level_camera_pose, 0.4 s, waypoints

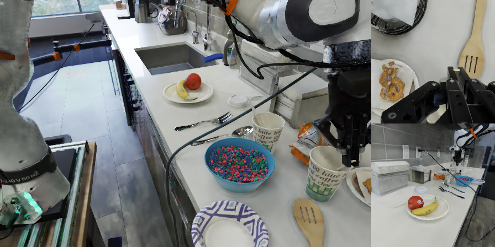R 304 324 351, 11 94 -33, -99 12 2, 9. Camera 485, -2 55 84, 100 4 0
R576581338511594467401512502009

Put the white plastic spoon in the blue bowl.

R562568331516599501413514548000
